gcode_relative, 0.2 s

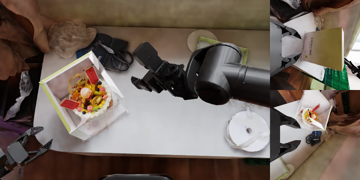R 451 -27 275, 42 43 -79, 77 -63 7, 52. L 277 347 66, 63 -70 -34, -74 -67 0, 61. Camera 164 -3 992, 30 -1 -95, -2 -100 0

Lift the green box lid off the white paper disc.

T1 G91 G1 X3.1 Y-43.5 Z-10.1 A-2.6 B3.6 C6.8 S48.9
T2 G91 G1 X0.0 Y0.0 Z0.0 A0.0 B0.0 C0.0 S60.4
